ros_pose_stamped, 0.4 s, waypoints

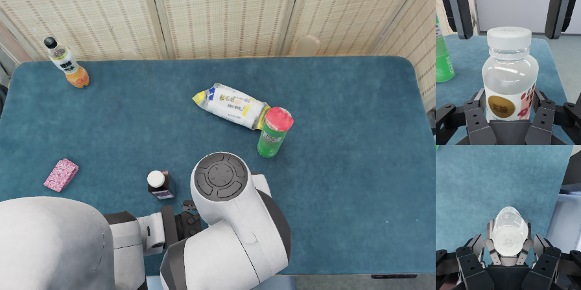R 313 -24 186, 0 0 -100, -98 -21 0, 69. L 312 -21 98, 20 -93 -32, -98 -21 1, 58. Camera 202 -26 875, 39 1 -92, 0 -100 -2
right_pose: {position: {x: 0.3132, y: -0.0243, z: 0.1856}, orientation: {x: -0.777, y: 0.629, z: -0.002, w: 0.000}}
right_gripper: {position: 0.0688}
left_pose: {position: {x: 0.3121, y: -0.0206, z: 0.0981}, orientation: {x: 0.632, y: -0.509, z: 0.453, w: 0.369}}
left_gripper: {position: 0.0577}

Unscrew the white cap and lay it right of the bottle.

right_pose: {position: {x: 0.3132, y: -0.0243, z: 0.1856}, orientation: {x: -0.778, y: 0.629, z: -0.001, w: 0.000}}
right_gripper: {position: 0.0262}
left_pose: {position: {x: 0.3120, y: -0.0203, z: 0.0980}, orientation: {x: 0.632, y: -0.508, z: 0.454, w: 0.369}}
left_gripper: {position: 0.0487}
